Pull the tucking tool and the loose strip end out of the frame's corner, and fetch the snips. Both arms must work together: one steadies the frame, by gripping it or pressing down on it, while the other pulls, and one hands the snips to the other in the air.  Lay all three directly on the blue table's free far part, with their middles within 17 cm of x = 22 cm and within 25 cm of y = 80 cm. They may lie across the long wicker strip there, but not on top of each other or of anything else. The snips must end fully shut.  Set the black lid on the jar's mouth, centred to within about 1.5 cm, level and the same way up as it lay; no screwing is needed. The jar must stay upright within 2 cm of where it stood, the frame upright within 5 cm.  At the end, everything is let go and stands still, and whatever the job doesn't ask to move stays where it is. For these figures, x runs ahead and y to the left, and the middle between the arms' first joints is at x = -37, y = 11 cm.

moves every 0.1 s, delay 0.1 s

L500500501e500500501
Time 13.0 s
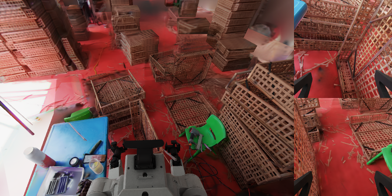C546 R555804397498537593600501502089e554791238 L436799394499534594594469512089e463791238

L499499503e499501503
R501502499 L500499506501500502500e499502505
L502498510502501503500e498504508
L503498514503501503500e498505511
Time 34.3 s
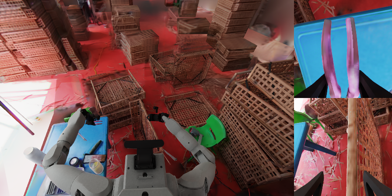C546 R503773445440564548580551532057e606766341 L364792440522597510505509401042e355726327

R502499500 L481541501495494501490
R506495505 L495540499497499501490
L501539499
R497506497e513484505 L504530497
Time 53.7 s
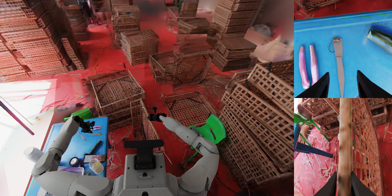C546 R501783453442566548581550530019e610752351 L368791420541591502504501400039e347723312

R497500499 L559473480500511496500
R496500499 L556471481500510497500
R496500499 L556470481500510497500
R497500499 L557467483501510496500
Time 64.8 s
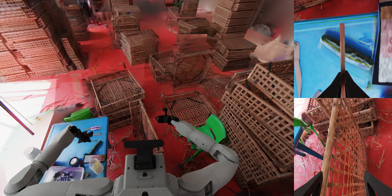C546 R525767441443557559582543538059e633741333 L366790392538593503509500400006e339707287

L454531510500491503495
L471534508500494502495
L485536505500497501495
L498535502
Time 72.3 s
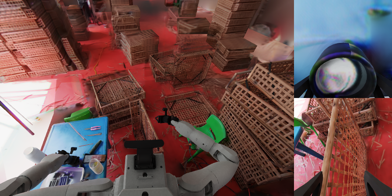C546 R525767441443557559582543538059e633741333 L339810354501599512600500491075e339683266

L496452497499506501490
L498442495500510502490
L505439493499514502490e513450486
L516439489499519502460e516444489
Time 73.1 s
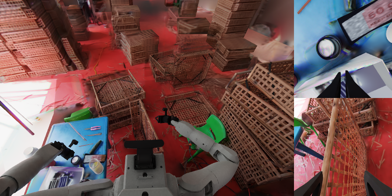C546 R525767441443557559582543538059e633741333 L353770352507599512586500448003e347656258

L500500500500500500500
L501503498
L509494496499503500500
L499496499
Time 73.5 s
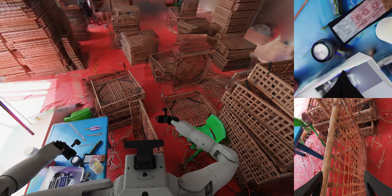C546 R525767441443557559582543538059e633741333 L357769352510599511582499443000e349653257

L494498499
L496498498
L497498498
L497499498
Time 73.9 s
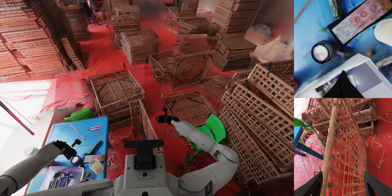C546 R525767441443557559582543538059e633741333 L357768352509599512582499443000e349652257

L498499498
hold
hold
hold
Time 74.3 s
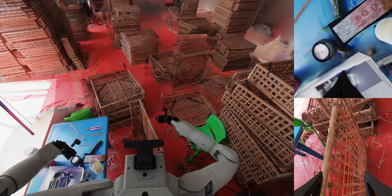C546 R525767441443557559582543538059e633741333 L357768352508599512582500443000e349652257

hold
L496506501499497500514
L493512503499494500510
L489520505500490500524
L490526506500488499515
L490527507500487498525e491517513
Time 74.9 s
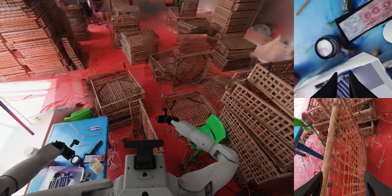C546 R525767441443557559582543538059e633741333 L352773352505599511588501453020e348655258

L489525509500487499518e492515515
L488527505499487500527
L488528505499487500518
L490528507500487498526
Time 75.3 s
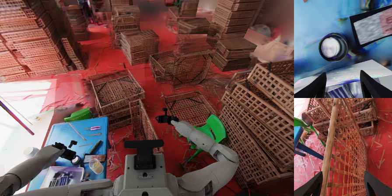C546 R525767441443557559582543538059e633741333 L346782354503599512596501471052e345662262

L489526508500488499518e493518514
L490523507500489500521e495513514
L492522503500491500513
L495518501500494499512
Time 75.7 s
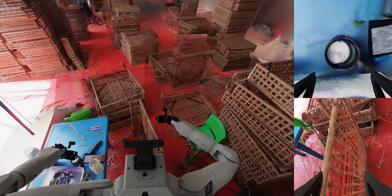C546 R525767441443557559582543538059e633741333 L340791356500599512599501488081e342668266

L498512504500496499506
L500505504
L501503503e500499505
L502501502e500497504
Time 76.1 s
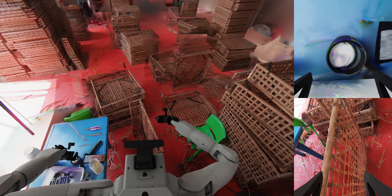C546 R525767441443557559582543538059e633741333 L339795357500599512600501493088e341671267

L501502500
L500502498
hold
hold
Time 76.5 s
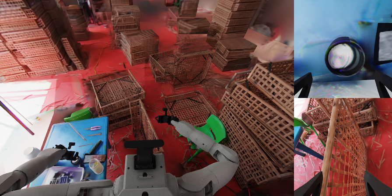C546 R525767441443557559582543538059e633741333 L339796357501599511600500493088e341671268

hold
L501509501
L502518501501500499500
L502526502
L505532499
L505529500
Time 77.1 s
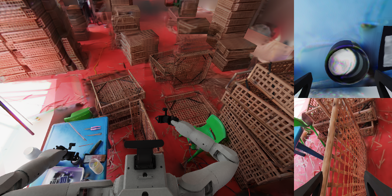C546 R525767441443557559582543538059e633741333 L339801358501599513600500493088e340675270

L504524500
L502518500
L501515500e499507507
L501509500500500499460e500503506
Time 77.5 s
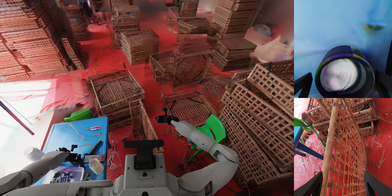C546 R525767441443557559582543538059e633741333 L340810358501599513600500493088e339681272

L501506497500500499460
L501503498500500500460
L501502499500500500460
L501502499500500500460
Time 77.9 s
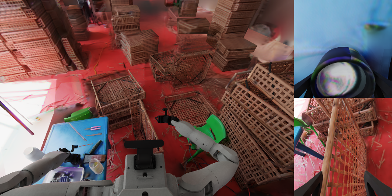C546 R525767441443557559582543538059e633741333 L340811358502599513600499493076e339681273

L501502499
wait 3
L501491500500501500490
L501481500500503500490
L498465500500505500490
L496452500500507501490
L500441501501511502490
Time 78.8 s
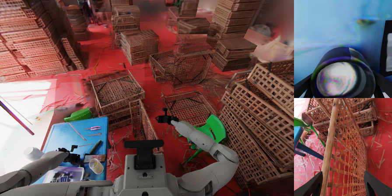C546 R525767441443557559582543538059e633741333 L341805357504599512599498488076e340675271

L506436499501515502490
L517436494500519501490
L522436493501522502490e524440491
L531444490501524502490e525445491
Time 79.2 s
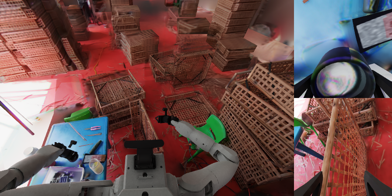C546 R525767441443557559582543538059e633741333 L346782356506599512594498466076e346657267

L538451486500526502490e526451490
L546468482499524502490
L548481484500521501490
L551494484500519500490
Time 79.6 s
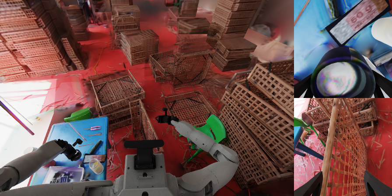C546 R525767441443557559582543538059e633741333 L362766352509599511577500436076e354641265

L551499484499518500490
L549501486499517501490
L547502487500517501490e497505502
L539503487499514500490e495507502
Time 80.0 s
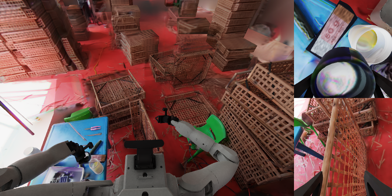C546 R525767441443557559582543538059e633741333 L382765347511599508558500419076e355638265

L534502490500511500490
L524501494500508500490
L514501495500506501490
L506500498
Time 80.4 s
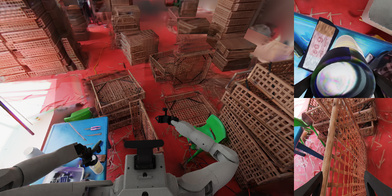C546 R525767441443557559582543538059e633741333 L395766343513599506545500411076e354640266

L502500500
hold
hold
hold
hold
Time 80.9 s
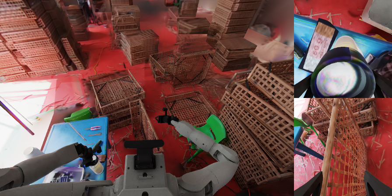C546 R525767441443557559582543538059e633741333 L396767343512599506544500410076e354640267

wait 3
L499501498
L498503496
L497505495
L498504496
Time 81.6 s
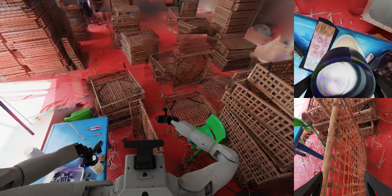C546 R525767441443557559582543538059e633741333 L395767343511599506544501410076e354640267

L498504496
L498504496
L497505494
L497503496
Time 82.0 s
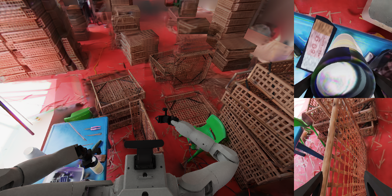C546 R525767441443557559582543538059e633741333 L395769341512599506544501410076e353640267

L498504498
L499506500
L499506500
L500507499
